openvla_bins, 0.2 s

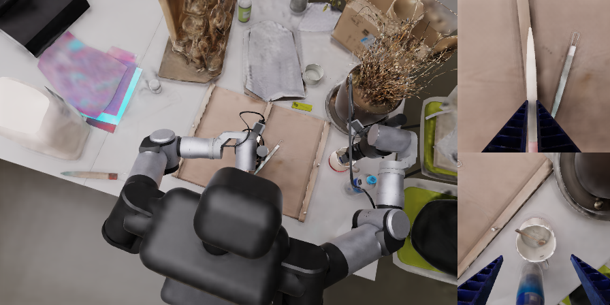R 473 1 1219, -8 9 99, 90 -41 11, 102. L 96 -3 1282, 17 -3 99, 91 39 -14, 14. Camera 1318, 0 -26 -96

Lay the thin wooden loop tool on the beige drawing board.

128 128 128 128 128 128 255 149 136 127 128 134 141 0
